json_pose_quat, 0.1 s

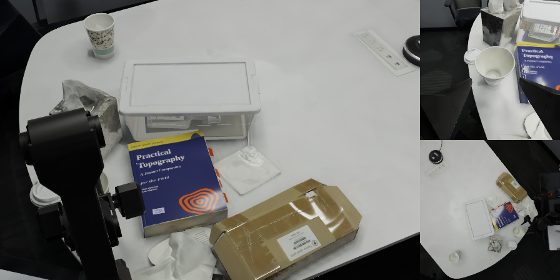R 268 162 122, 64 38 -67, 52 -86 0, 86. Camera -247 -179 922, 67 14 -73, 20 -98 0
{"arm": {"position": [0.268, 0.162, 0.122], "rotation": [0.107, -0.881, -0.245, -0.390], "gripper": 0.086}}

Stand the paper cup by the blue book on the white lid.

{"arm": {"position": [0.275, 0.168, 0.111], "rotation": [0.105, -0.881, -0.248, -0.389]}}
